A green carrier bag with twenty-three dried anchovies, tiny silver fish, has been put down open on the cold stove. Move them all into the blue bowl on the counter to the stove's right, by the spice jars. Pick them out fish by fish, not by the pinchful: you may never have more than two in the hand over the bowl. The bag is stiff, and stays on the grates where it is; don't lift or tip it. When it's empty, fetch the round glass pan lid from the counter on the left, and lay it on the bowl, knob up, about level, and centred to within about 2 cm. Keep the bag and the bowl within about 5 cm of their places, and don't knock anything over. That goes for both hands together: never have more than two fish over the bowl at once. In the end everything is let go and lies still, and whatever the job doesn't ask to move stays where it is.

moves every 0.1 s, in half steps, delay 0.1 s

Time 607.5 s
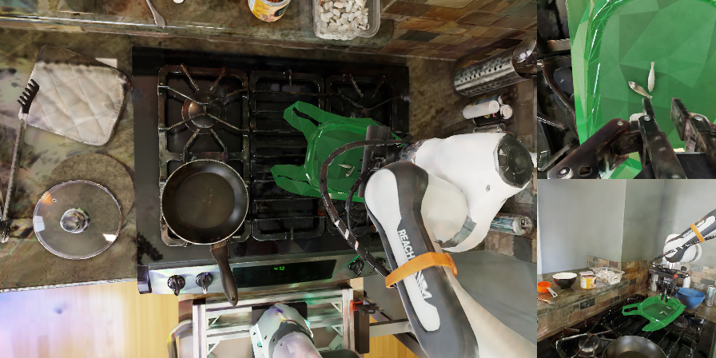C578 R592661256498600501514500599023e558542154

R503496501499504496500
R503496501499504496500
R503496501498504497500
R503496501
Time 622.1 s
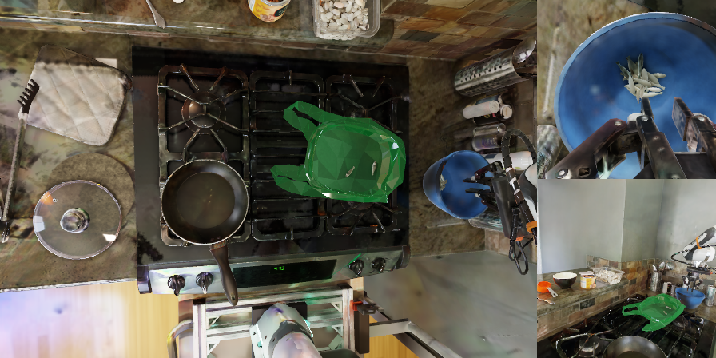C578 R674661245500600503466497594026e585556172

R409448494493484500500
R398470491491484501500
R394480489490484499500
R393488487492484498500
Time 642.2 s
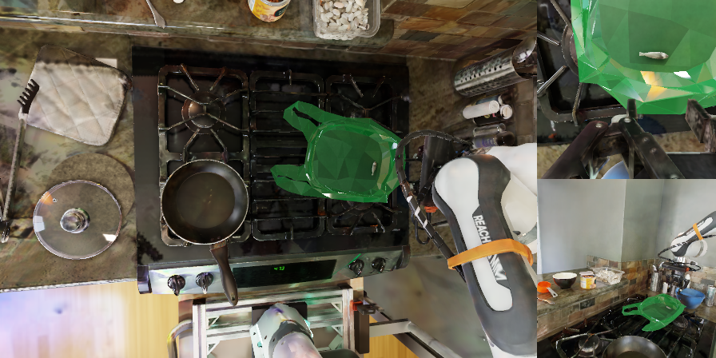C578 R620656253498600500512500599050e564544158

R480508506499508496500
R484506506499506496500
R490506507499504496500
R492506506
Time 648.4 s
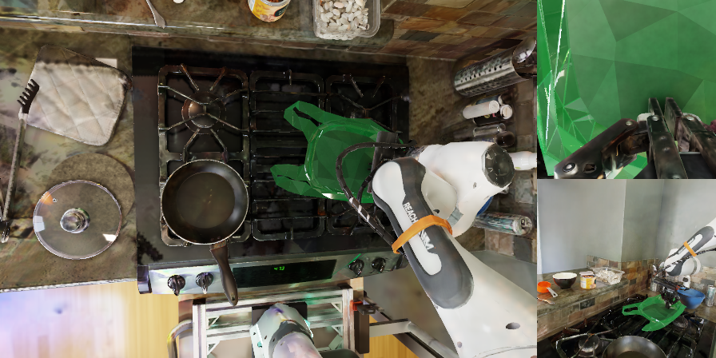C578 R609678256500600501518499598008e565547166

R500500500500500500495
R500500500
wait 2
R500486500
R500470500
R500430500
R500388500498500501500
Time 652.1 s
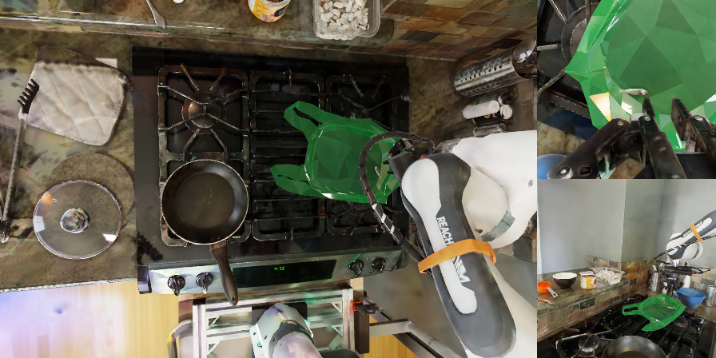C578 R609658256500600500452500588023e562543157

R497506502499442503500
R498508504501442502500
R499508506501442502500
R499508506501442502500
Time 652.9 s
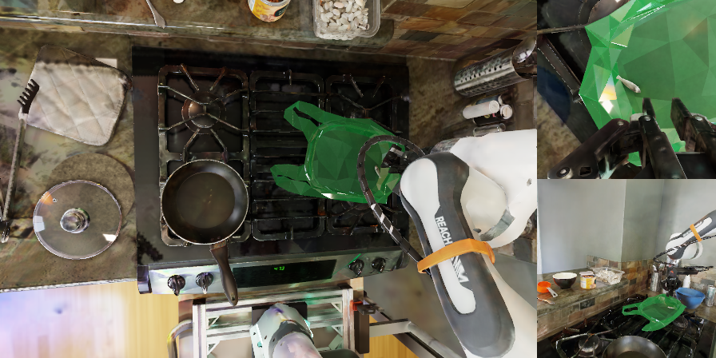C578 R608658256500600500413500549023e562543157

R502510506500442500500
R502510506500440500500
R503512505500440500500
R503512505500440500500
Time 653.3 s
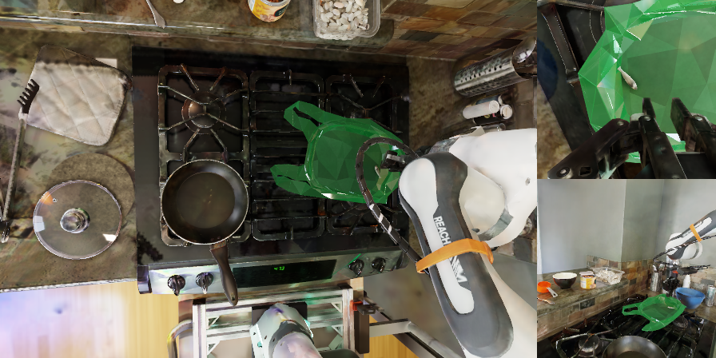C578 R608658256500600500403500523023e561543157

R503512505500442500500
R503512505501442502500
R504512507501442502500
R504514507501442502500
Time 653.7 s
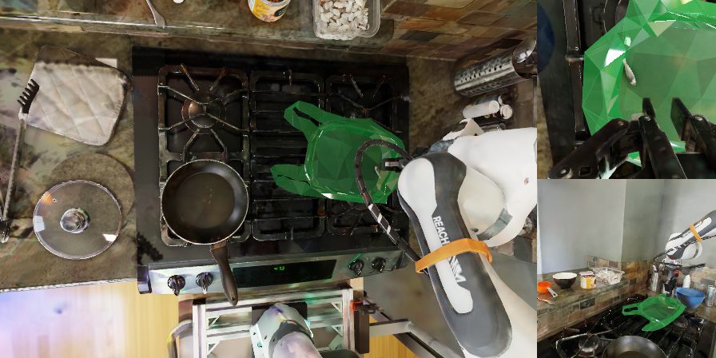C578 R608658257500600500400500495023e561543157

R504514507500442500500
R504514507500442500500
R504514507500442500500
R504512507501442502500
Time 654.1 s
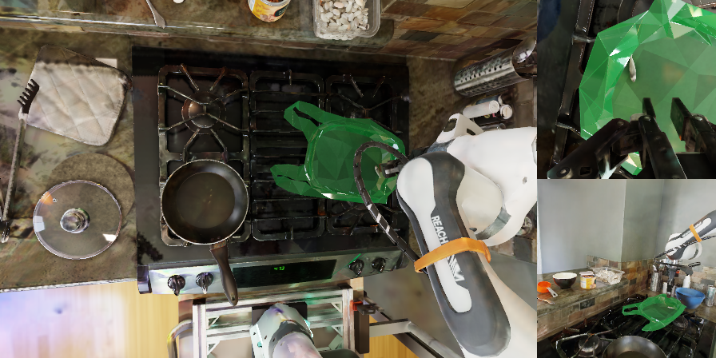C578 R607659257500600499405500468023e561543158

R506512508501442502500
R506512508501442502500
R506512508500442500500
R506512508500440500500
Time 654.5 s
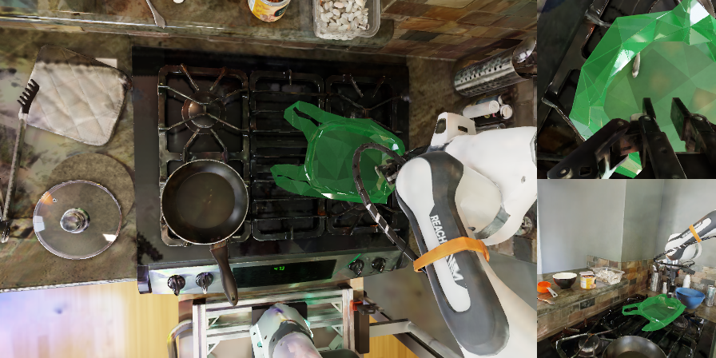C578 R607659257500600499417500444023e562543158

R506512508500440500500
R506512508501442502500
R508512509501442502500
R508510509501458502500
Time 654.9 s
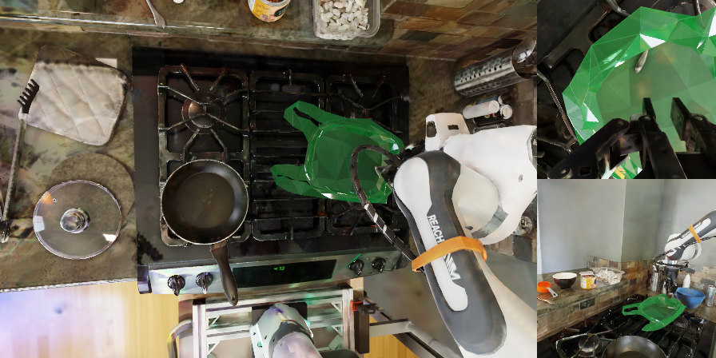C578 R606659257500600499436499423023e561544158

R508510509503474501500
R508510509503486501500
R508510509503490501500
R508510509503492501500
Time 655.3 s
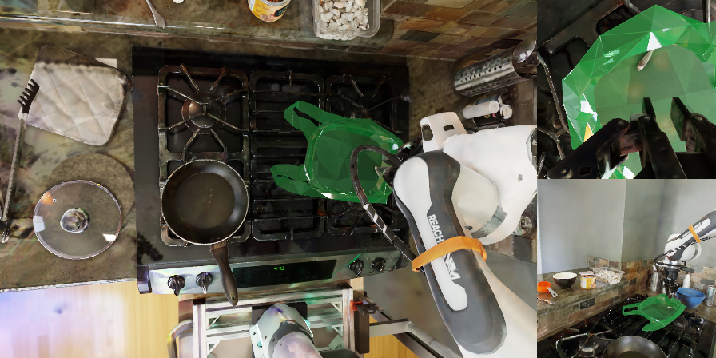C578 R606660257500600499446499416023e562544158

R508510509503494501500
R508508509
R508506509
R507504510
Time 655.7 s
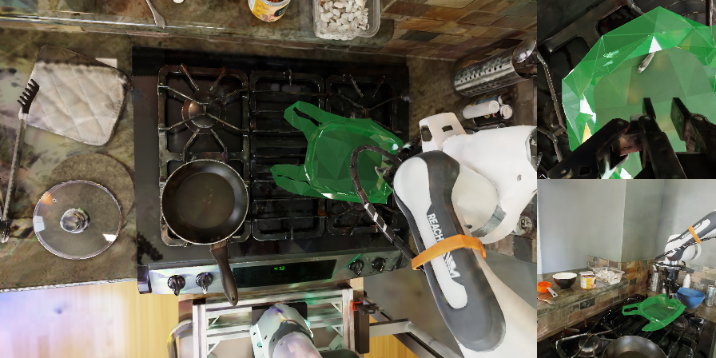C578 R607660257500600499449499414023e562544159

R503502508
R499500506
R496498505
R497498502
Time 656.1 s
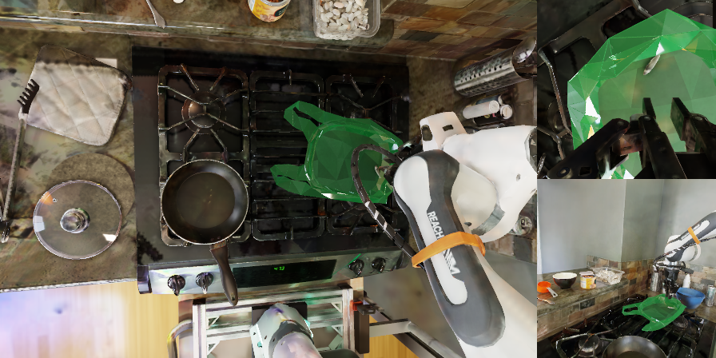C578 R608661258501600500449500414023e562544159

hold
hold
hold
hold
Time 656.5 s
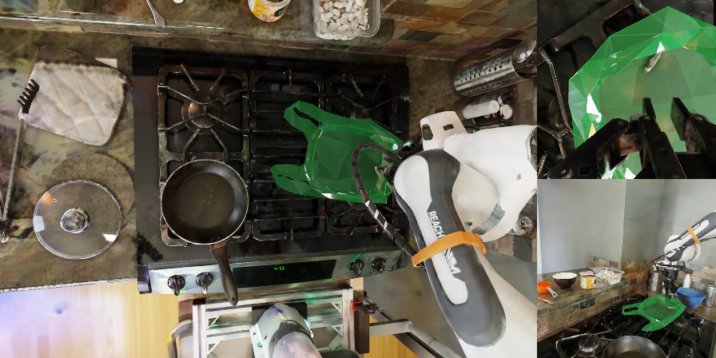C578 R608661258500600500449500414023e562544159

hold
R510506493500504500500
R519514489500506500500
R529536486500508500500
R535554484500510500500
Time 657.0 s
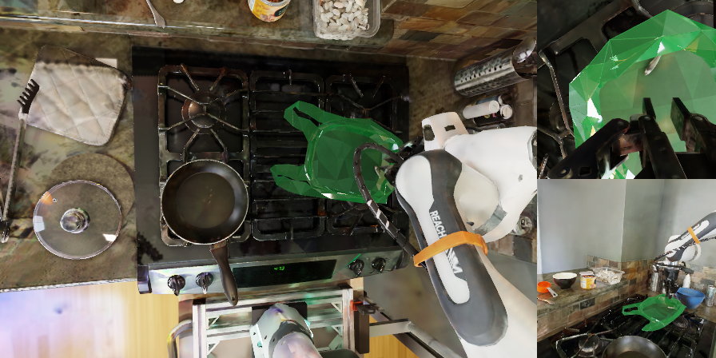C578 R609661258500600500447500415023e563544160

R526552485500508500500
R514554488498508501500
R504550492500508500500
R499538496500506500500
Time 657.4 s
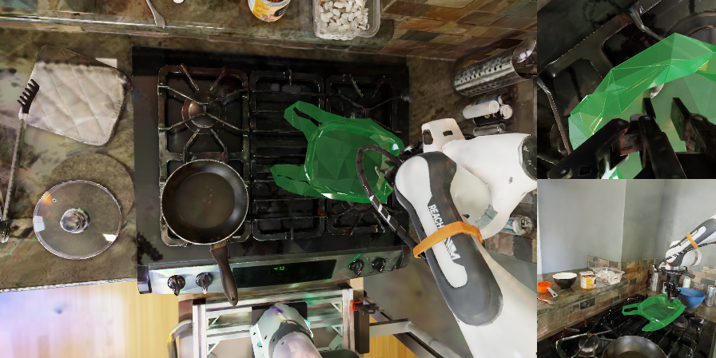C578 R613668256500600500444500417023e565546163

R498534494
R498530494
R499524491
R498524489
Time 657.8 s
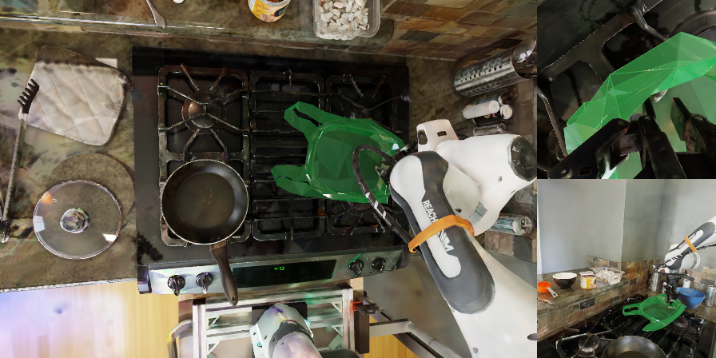C578 R613672257499600500444500417022e566546165

R498524489
R498524489
R498524489
R497526488
R497532488
R497534488
R497538488
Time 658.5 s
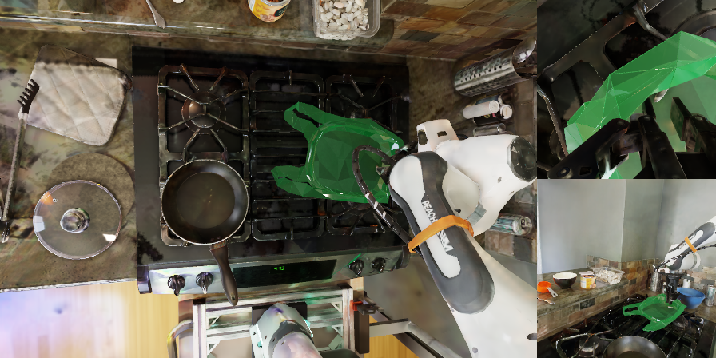C578 R613672257500600501443500418022e566546165

R497540488
R497542488
R496544486
R496546483496504501500
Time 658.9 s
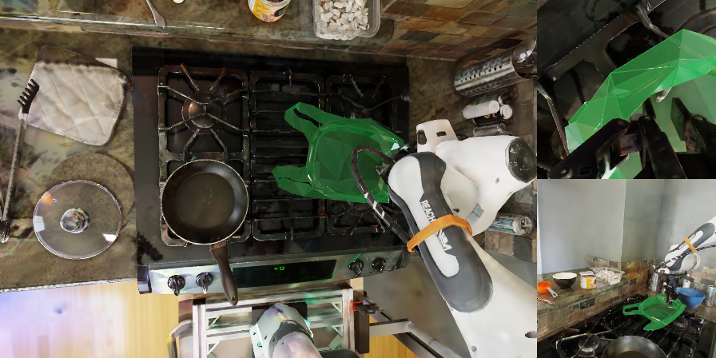C578 R614672258500600502443502418022e566547166

R495546482496504501500
R494548480493504500500
R493548478493504500500
R492548477493504500500
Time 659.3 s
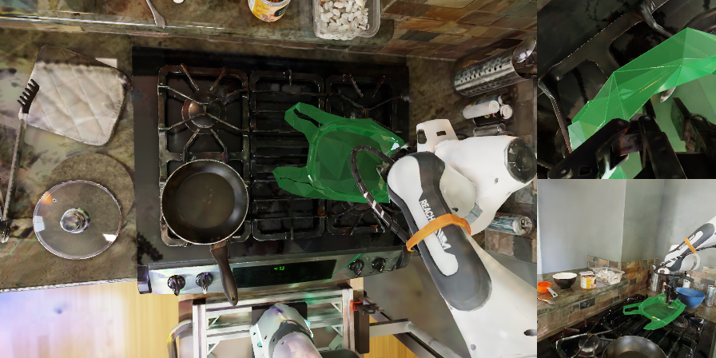C578 R614673258500600503443503418022e566547166

R492548477493504500500
R492546477493504500500
R491546475491504501500
R491546475491504501500
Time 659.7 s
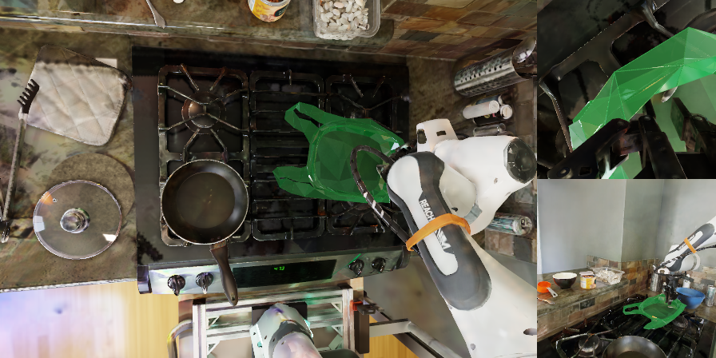C578 R614673259501600503443503418022e566547166

R491546475491504501500
R491546475491504501500
R488532475491500501500
R483518475491496501500
R467494476489484502507
R451470477487474502507
R448466480487474502505
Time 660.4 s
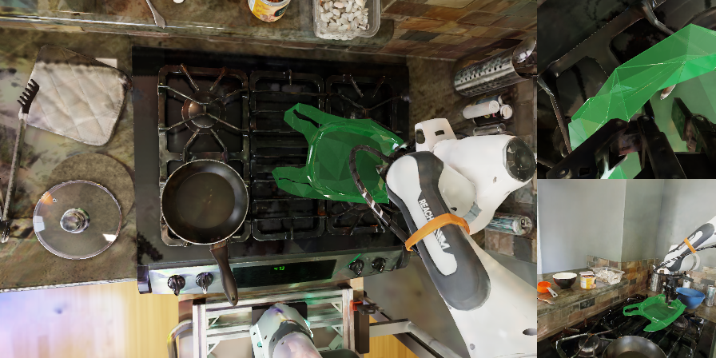C578 R613673258500600502446502416027e566547166

R454464485490478499500
R467468486493482497500
R476474482493486497500
R479478480493486497500
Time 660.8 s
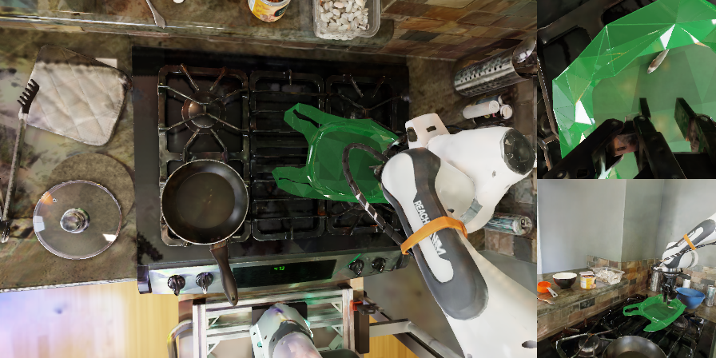C578 R606669259498600500454499411030e564546164

R481480479493488497500
R479480480492488496500
R485484481492490496500
R489486481492492496500
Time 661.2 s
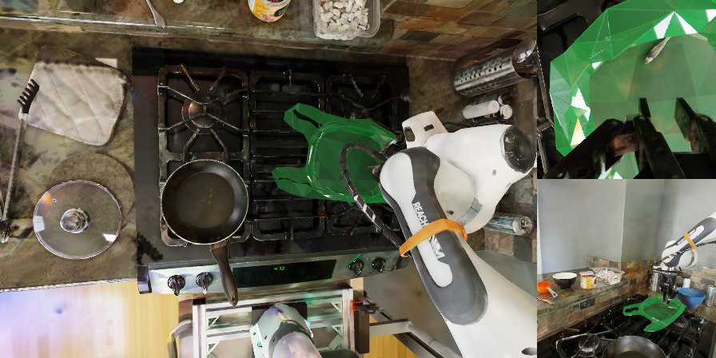C578 R604668259498600499459498409030e563545163

R494488480495494496500
R497488481495496496500
R497488481495496496500
R497488481495496496500
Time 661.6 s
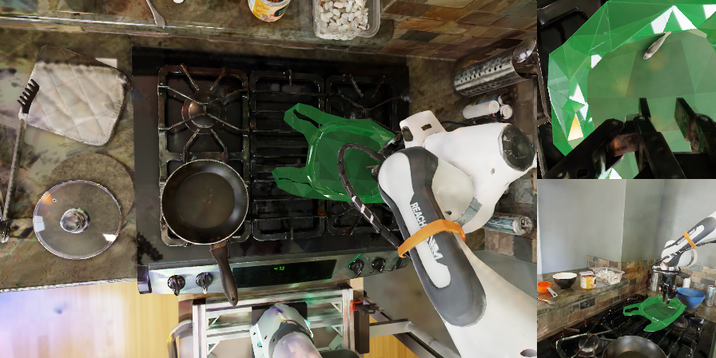C578 R603668259498600498460498408030e563545163

R496490483495498496500
R497494488
R498498489
R500502493
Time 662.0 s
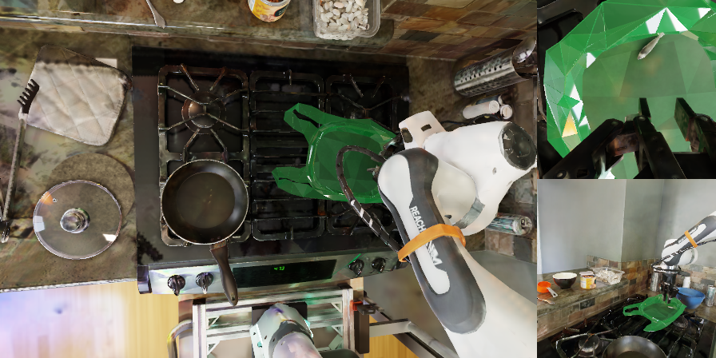C578 R603666257499600496462496407030e562545162

R499502496
hold
hold
hold
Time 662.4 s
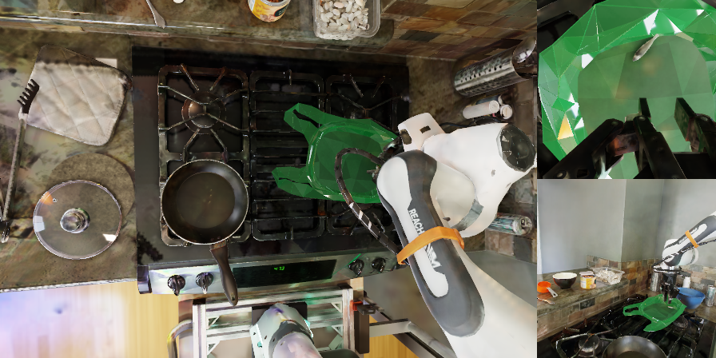C578 R603666256500600496461496408030e562545161

hold
hold
hold
R516502502503498501494
R527502501504498499494
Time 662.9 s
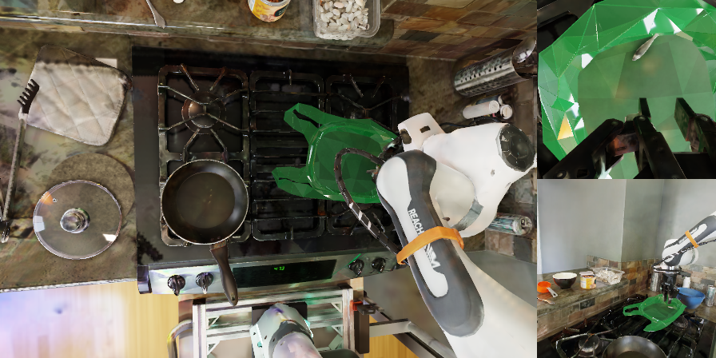C578 R603666256500600496461496408029e562545161

R547516502504498499500
R564528505507496500500
R553528508507494500500
R543538510506494501500
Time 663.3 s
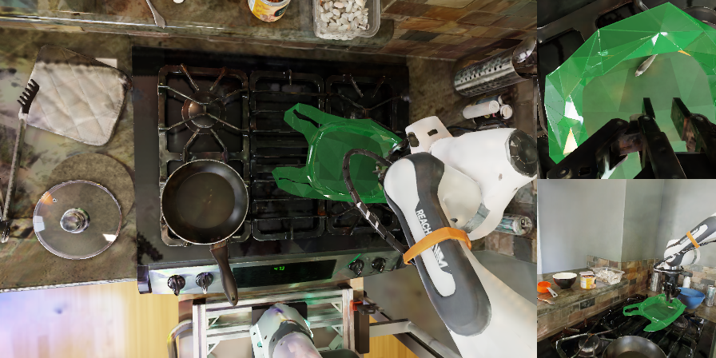C578 R608667255500600497460497408023e563545161

R531542513506494501500
R519550514506494501500
R514554514506494501500
R511546512504496502500
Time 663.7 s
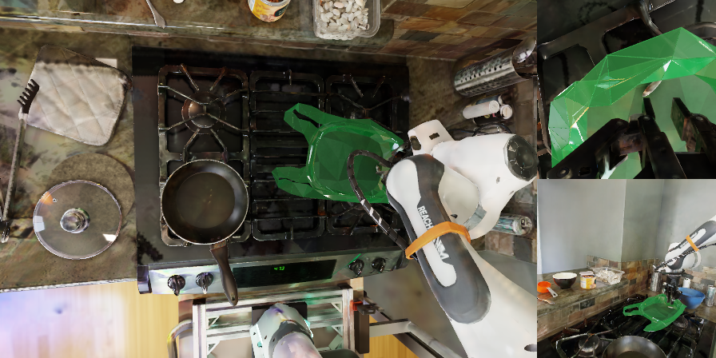C578 R612671255501600498461499408023e565546164

R508534512504496502500
R508522512504496502500
R508514512505496504500
R508512512505496504500
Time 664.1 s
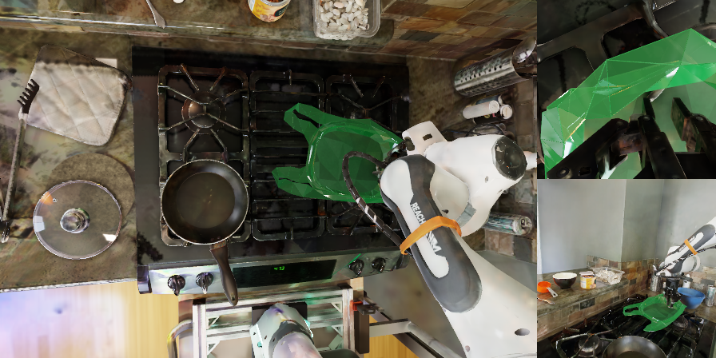C578 R612675255501600498462498408023e566547166

R508516512505498504500
R505518511
R501518509
R498516508
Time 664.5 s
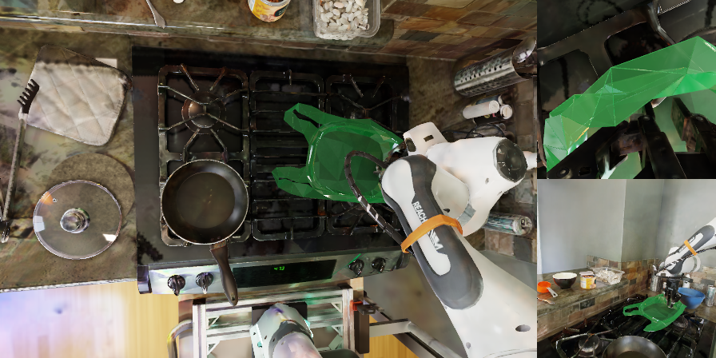C578 R613676255501600499462499407023e566547166

R497512509
R498510508
R493508504
R490506499
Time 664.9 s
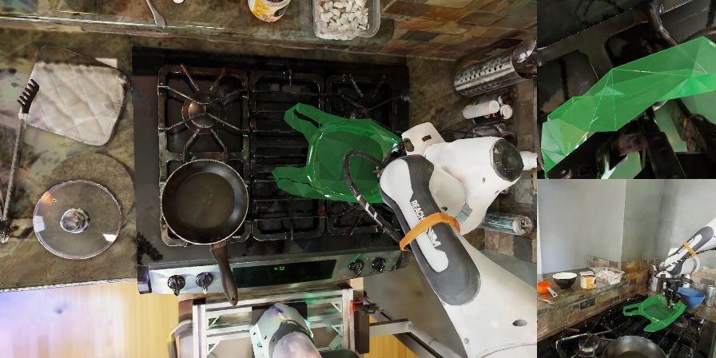C578 R613677255501600499462499407023e567547167

R485506496503500501495
R483504492503500501495
R481502489503500501494
R477500484
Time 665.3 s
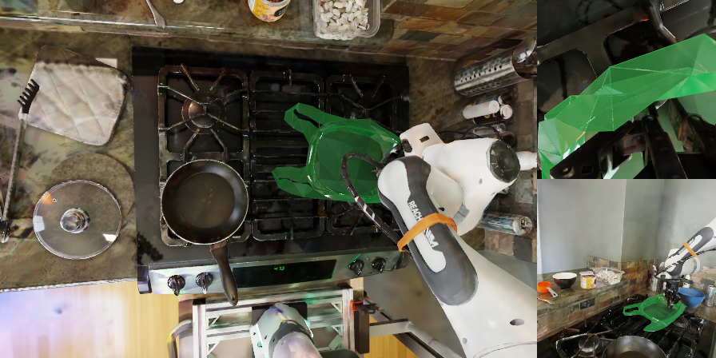C578 R613678255501600500463500407018e566547167

R477500484
R479500487
R484500491
R488500493
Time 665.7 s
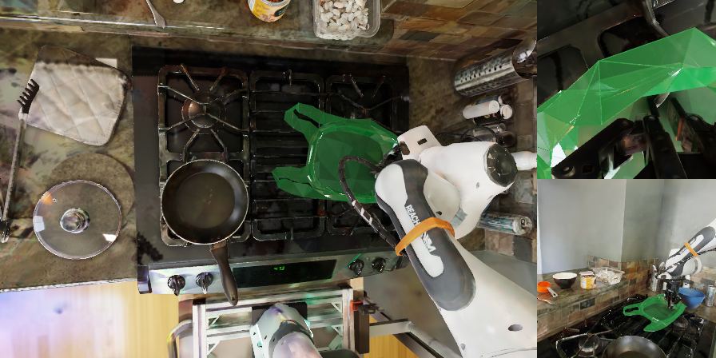C578 R611678254501600500463500407016e566547166

R489500495
R489500495
R492500496
R496500498
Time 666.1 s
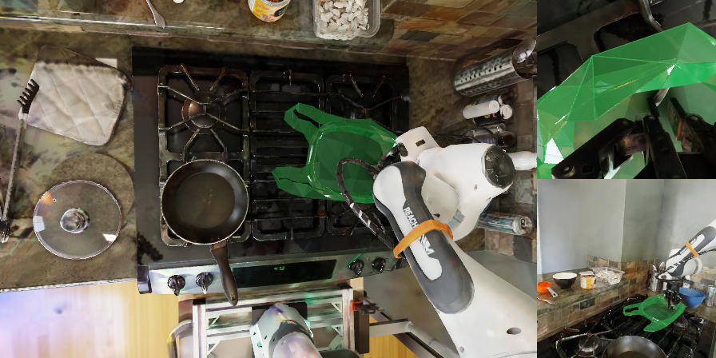C578 R610678254501600500463500407016e565546165

hold
hold
hold
hold
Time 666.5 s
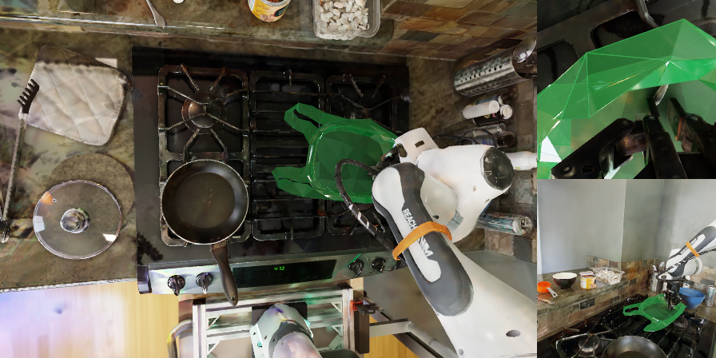C578 R610678253501600500463500407016e565546165

R504500502
R507500503500504500500
R511500502500512500500
R517500501500520500500
R520500501500522500500
R520500501500522500500
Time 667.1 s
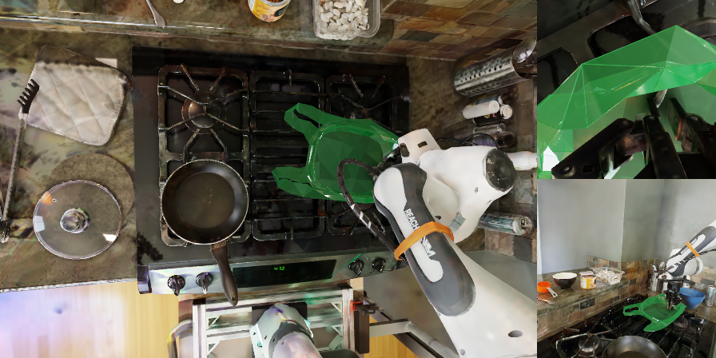C578 R611678253500600500457500410016e565546165

R517500503500516500500
R512500507500508500500
R509500506
R509500506
